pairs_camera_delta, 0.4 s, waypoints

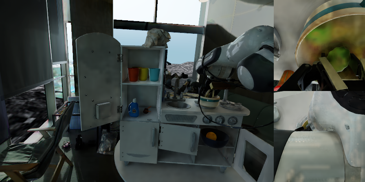R 456 55 991, -4 81 59, -100 1 -7, 47. Camera 318, 3 -97 -23

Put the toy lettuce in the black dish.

position x=-3 y=+4 z=+1 rotation rx=+1.0 ry=-1.1 rz=+0.9 grip=+1
